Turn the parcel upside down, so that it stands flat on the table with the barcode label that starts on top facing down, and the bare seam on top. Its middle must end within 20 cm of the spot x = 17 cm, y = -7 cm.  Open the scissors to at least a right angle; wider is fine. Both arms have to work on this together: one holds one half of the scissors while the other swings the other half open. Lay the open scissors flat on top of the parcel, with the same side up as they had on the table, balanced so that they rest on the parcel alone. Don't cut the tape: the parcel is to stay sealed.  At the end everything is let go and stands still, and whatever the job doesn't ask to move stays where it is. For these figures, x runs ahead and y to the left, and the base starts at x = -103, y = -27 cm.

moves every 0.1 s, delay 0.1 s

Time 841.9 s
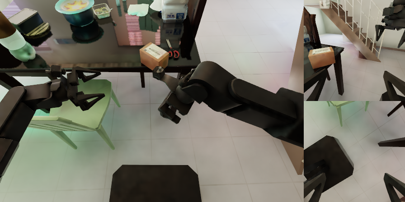C560 R516600306471594519554500584099e605572281 L457595324595503531531499405099e392581241

B520503499
B520503499
B520502499
B520502499
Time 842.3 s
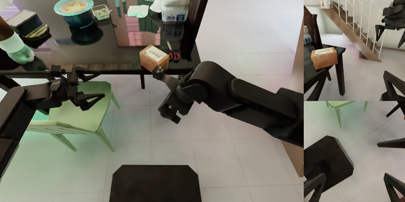C561 R518602301471594519554500584099e607573277 L460597320595503530531499405099e394583238

B520502499
B520502499
B520502499
B520503499
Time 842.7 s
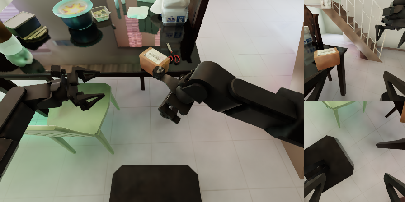C560 R518600301471594519553500585099e607572277 L459596319595503532532499405099e395582235

B520503499
B520503500
B520502499
B520502499
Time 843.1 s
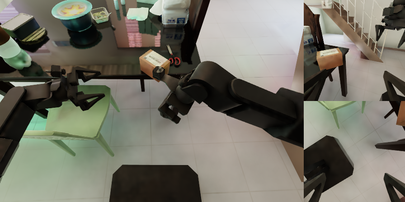C560 R515600305471594519554500584099e604572280 L457595323595503531531499405099e392581240

B520502499
B520502499
B520503499
B520503499
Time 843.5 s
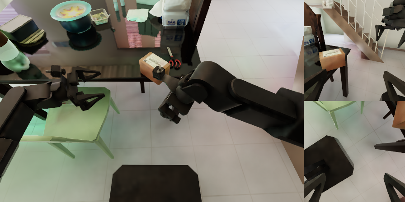C561 R515600303471594519554500584099e604572277 L457595322595503530530499405099e391581239

B520503499
B520502499
B520502499
B520502499
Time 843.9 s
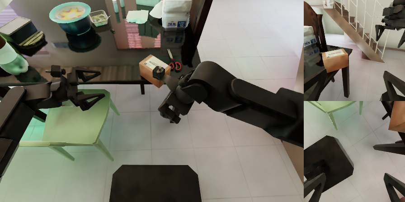C560 R516601302471594519554500584099e605572277 L457596321595503530530499405099e392582239

B520502499
B520502499
B520502499
B520503499
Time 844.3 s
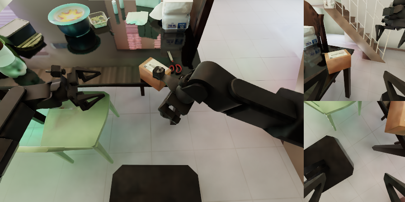C561 R517599303471594519554500584099e606571278 L459594322595503530530499405099e393580239

B520503499
B520503499
B520502499
B520502499
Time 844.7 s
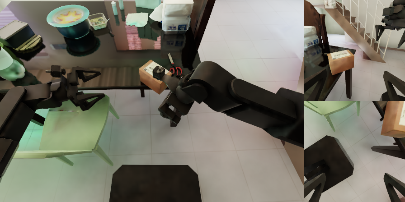C561 R515602304471594519553500585099e605574280 L457597321595503532532499405099e393583238

B520502499
B520502499
B520503499
B520503499
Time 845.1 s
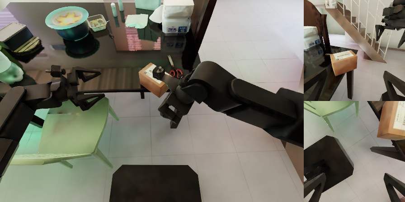C560 R514597305471594519553500585099e603569281 L456592323595503532532499405099e391578240

B520503499
B520502499
B520502499
B520502499
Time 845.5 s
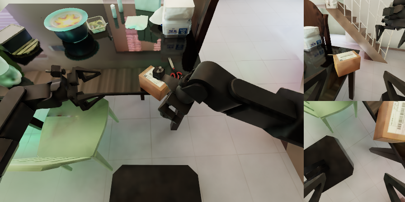C561 R514598300471594519555500583099e603570274 L456593319596503529529499404099e390579238

B520502499
B520502499
B520503499
B520503499
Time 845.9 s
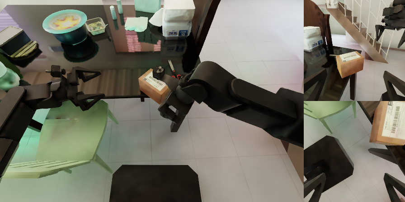C561 R516600305471594519553500585099e605572281 L458595323595503532532499405099e393581239

B520503499
B520502499
B520502499
B520502499
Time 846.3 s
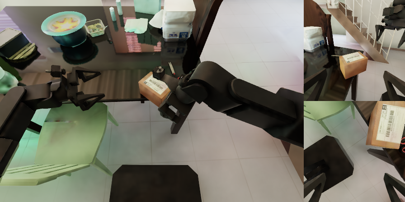C561 R513602303471594518553500585099e602574280 L454597321595503532532499405099e390583237

B520502499
B520503499
B520503499
B520503499
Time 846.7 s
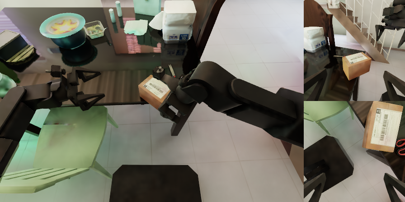C560 R516598304471594519554500584099e605570279 L457593322595503531531499405099e392579239

B520502499
B520502499
B520502499
B520502499
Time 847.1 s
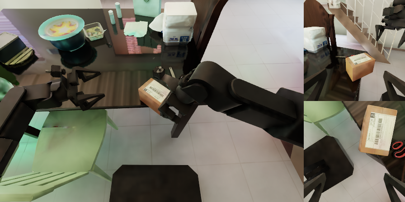C560 R514598306471594519555500584099e603570280 L456593325595503530530499405099e390579243

B520502499
B520503499
B520503499
B520503499
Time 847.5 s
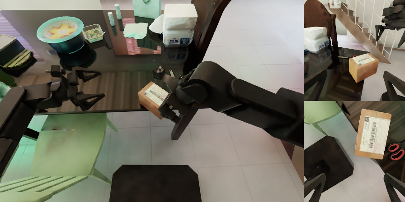C560 R514600306471594519553500585099e604571281 L456595324595503531531499405099e391581240

B520502499
B520502499
B520502499
B520502499
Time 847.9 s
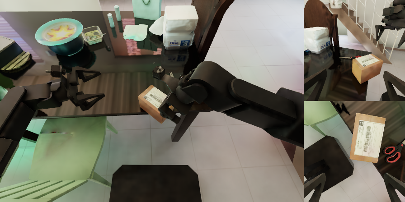C560 R516598305471594519554500584099e605570280 L457593323595503531531499405099e392579240

B520502499
B520503499
B520503499
B520503499
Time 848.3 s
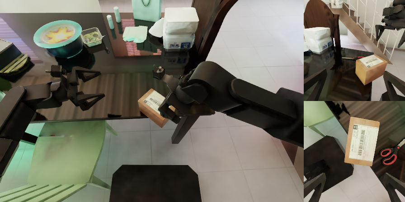C560 R512604305471594519554500584099e601576280 L454599323595503531531499405099e389585240

B515502500
B510501500
B506501500
hold
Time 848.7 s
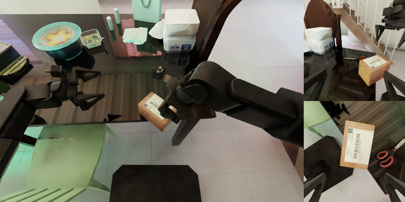C560 R514601308471594519554500584099e603572283 L455596327595503531531499405099e390582244

hold
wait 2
R493510506496504496500
R486521511494509492500
R482518511496506494500
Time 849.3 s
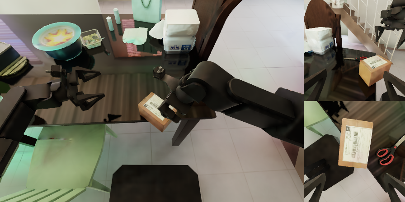C560 R514603309476595517559501581099e601572284 L455596327595503531531499405099e390582244

R483513509497503495500
R490515510496506495500e482487521
R489516509496505495500e480486521
R489511508498502495500
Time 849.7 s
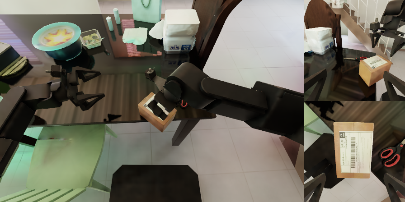C560 R509610313484598513566501575099e593571291 L455596326595503531531499405099e390582244

R491510504
R493509502
R496508500e496485512
R495508499e496481514
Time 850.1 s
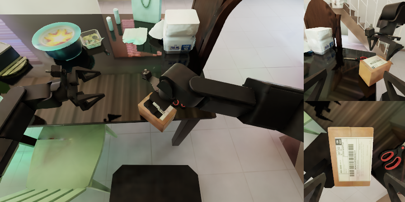C560 R507614315487598512567500574099e589570295 L455596326595503531531499405099e390582244

R500504505502499498500
R500505505
R499507501e497488508
R499505500e497487509
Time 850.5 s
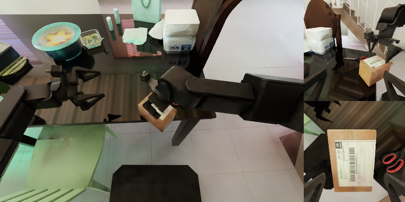C560 R506617314486598511567501574099e588565298 L455596326595503531531499405099e390582244

R501500503
R499498504
R499499502
R499498502
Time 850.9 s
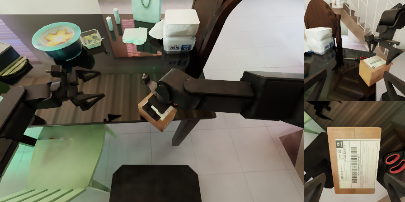C560 R506618314487599511567501574099e588563300 L455596326595503531531499405099e390582244

R499498502
R499498502
R499498501
R499498501
R499498501
R499498501
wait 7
R497502500
R494505501
R494511501
R497515500e494495505
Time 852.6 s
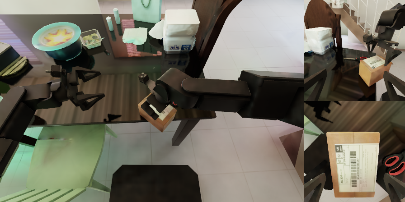C560 R504619316486598512567500574099e586563301 L455596326595503531531499405099e390582244

R501514498e496491506
R503511499
R499507502
R499509499
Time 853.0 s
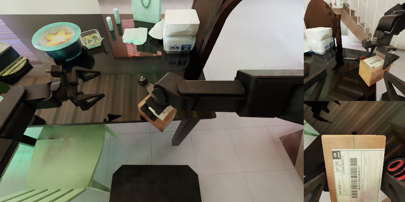C560 R504624316487598512567500574099e584562302 L455596326595503531531499405099e390582244

R500509497
R500510496e498498501
R500512495e497498501
R501511495
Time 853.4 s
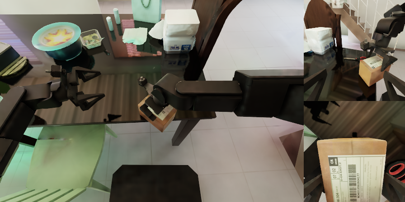C560 R503627317486598512567500574099e583562302 L455596326595503531531499405099e390582244

R501506499
R501504497
R500502496
R500502496
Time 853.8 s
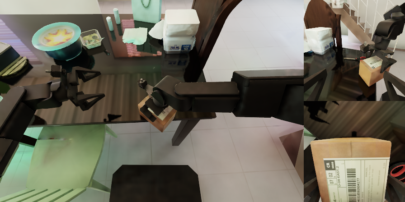C560 R503628317487598512567500574099e583562303 L455596326595503531531499405099e390582244

R500502496
R501502496
R500501496
R500500497
R500500498
R500500498
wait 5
R500499499500499500463
R500499499500499500463
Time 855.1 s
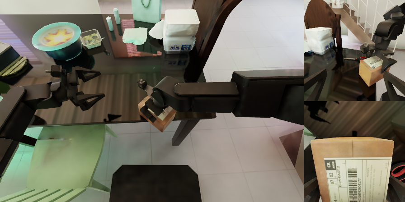C560 R503629317487598512567500574092e583562303 L455596326595503531531499405099e390582244

R501499500500500500477
R501499500500500500483
R501499500500500500483
R501499500500500500483
R501486501501499504490 L504501501501503499500
R501472502503497508490 L508502502501505499500
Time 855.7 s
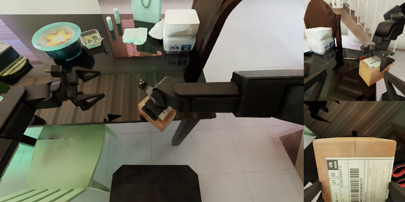C560 R503629316486598511566500575080e583562302 L455596326595503530530500404099e390582244

R502467506505496512490 L509501509500503498500
R506470513506497513490 L514501508500504496500e503496519
R508478515507497514490 L516505505499505497500e502495519
R506482512507496516490 L513507504499506500500
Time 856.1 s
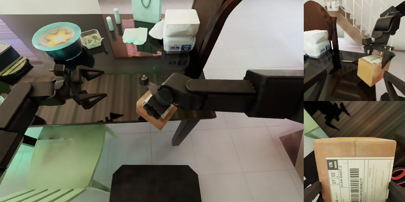C560 R502622316473595513561506579080e589561300 L458596327597500525525500403099e391581248

R507485510506496516490 L511503507500504498500
R508489508506496516490 L513501508500504497500
R508488510507496516490 L517504505500505497500e504494520
R509488512507497516490 L516503506500505497500e501490521
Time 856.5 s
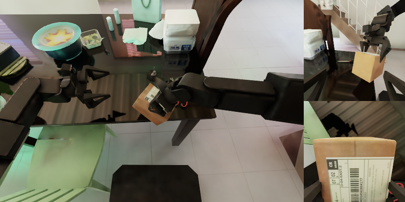C560 R501616318446582518549513586080e601560294 L462598328599498517517500401099e393581254

R510488514506497516490e523500482 L512506503499506500500
R512490516506497515490e520500483 L508503506500504499500
R512490518507499515490 L511504506500504499500
R513490519508498514490 L515502506500505497500e505491521
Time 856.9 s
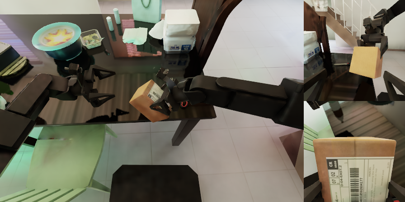C560 R501612320425564518537518591080e608561288 L465600329599497510510501401099e393578261

R512489518508497514490 L517503505500505497500e505490523
R513491518507498514490 L514506504499506500500
R513491518507498515490 L511505505499504499500
R513492517507497514490 L515502506500504498500
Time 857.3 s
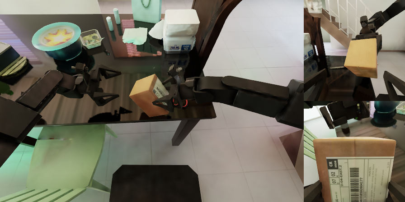C560 R502608322410541516525517596080e611561286 L469601330600494503504501400099e395575268

R513492518507498514490 L520501503500504498500e509495518
R511490519507498514490 L520500504500503499500e508495515
R508490517507497515490 L518500502
R506489516507496515490 L519499503
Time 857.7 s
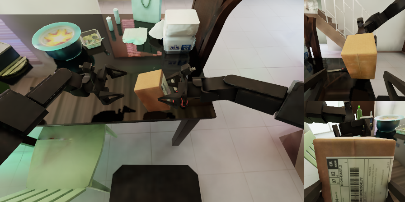C560 R505605325402519512514512598080e611562285 L474602331600493499499501400099e397574273

R501489515507496516490 L522495502
R500488514507496516490e484510506 L522495501
R500488514506496515490e484510506 L520494500e506501505
R501490514505498513490 L518493500e505499506
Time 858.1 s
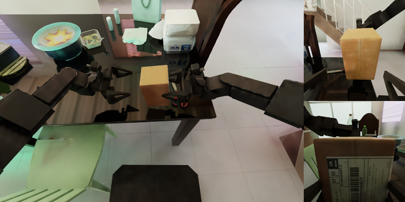C560 R507601328400495504503505600080e607564287 L480602332600493500500500400099e400576274

R501491513504499510490 L516499495
R500492509503499505490 L512494499
R498493507 L514492499
R498492505 L516492499
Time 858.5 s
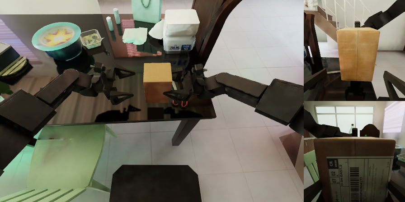C560 R508601330401484501501503600080e603567288 L482603332600494500500500400099e401576274

R497491505 L517492499501501498500
R497491505 L517492499
R497490504 L514493497501502497500e504499505
R498491504 L511493498501502497500e503498505
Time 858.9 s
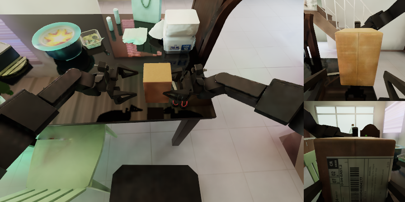C560 R508601330401484501501502600080e603567288 L485602332600495500500500400099e402577275

R500493504 L508496497
R500495503 L506493500
R500497501 L505493501
R499498500 L505493500
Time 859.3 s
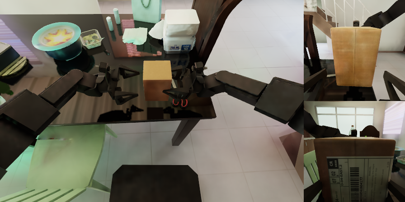C560 R508599331401483501501501600080e603566289 L486602331600493500500500400099e402577275

L505494500
L505496499
L504497499
L503498499
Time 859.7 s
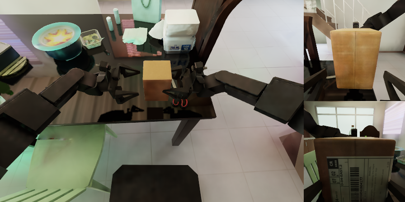C560 R507599331401483501501501600080e603566289 L487601331600492499499501400099e402577276

hold
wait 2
L504499500
L509499501
L515497500
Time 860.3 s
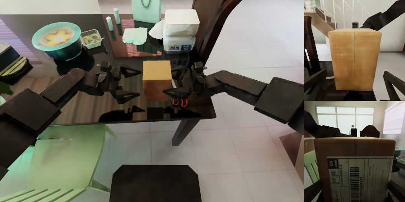C560 R507599331401483501501501600080e603566289 L489601331600493499499501400099e403577276

L517497500
L510497499
L508498499
L508499500
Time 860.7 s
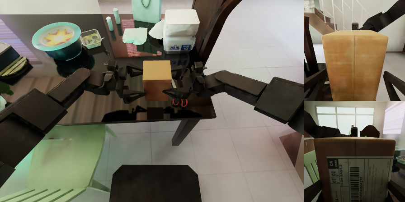C560 R507599331401483501501501600080e603566289 L494600331600492498498501400099e406578277

L511498499
L510498498
L507499498
L506500499
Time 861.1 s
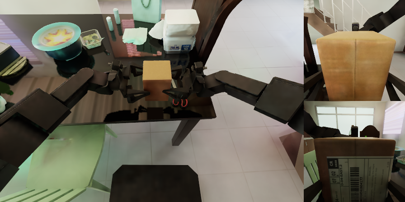C560 R507599331401483501501501600080e603566289 L498600332600492498498501400099e408579278

L507500498
L508499498
L504500498
L501501498
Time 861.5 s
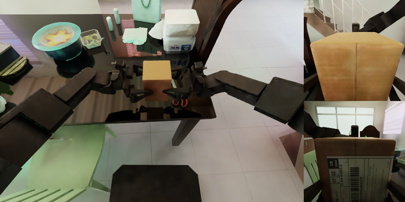C560 R507599331401483501501501600080e603566289 L500599332600492498499501400099e409580278

L500502498
L499502498
L499502498
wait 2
L499500500499499500466
L499499500500499500466
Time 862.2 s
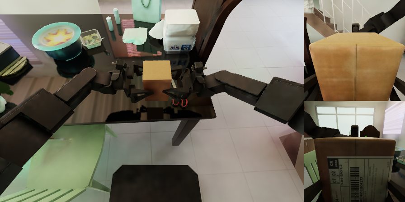C560 R507599331401483501501501600080e603566289 L500599332600492498498501400092e409580278

L499499500500500500480
L499500500500500500483
L499500500500500500483
L499500500500500500483
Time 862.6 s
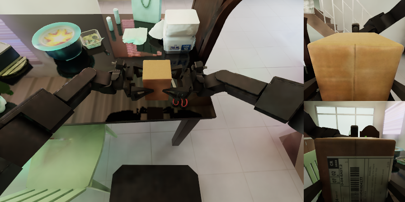C560 R507599332401483501501500600080e603566289 L500599332600492499499501400083e409580278

hold
hold
hold
hold
R500501499499500500521
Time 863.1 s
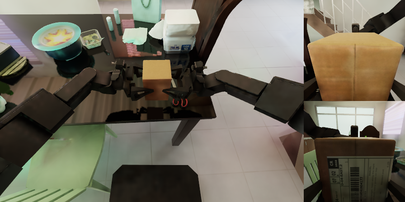C560 R507599332401483501501500600080e603566289 L500599332600491499499501400083e409580278

R501501499499500500521
R501501500500500500517
hold
R501501501
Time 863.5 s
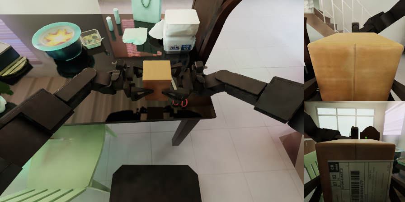C560 R507598331402482500500501600099e603566289 L500599332600492498498502400083e409580278

R501502501 L500498501
L500498500
R516500501 L494499500
R530500501 L487501501
R532502503 L487504501
R537505507497506494500 L488507503500499511490
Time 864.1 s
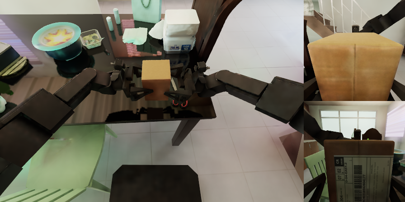C560 R510598330402480498498500600099e604565288 L500599331599489498498501400083e409580278

R534504507495507492500 L490507503500499518490
R529502503492508490500 L491499502501500518490
R521502501490509488500 L494497500503501518490
R517502496491508488500 L496494502504502518490
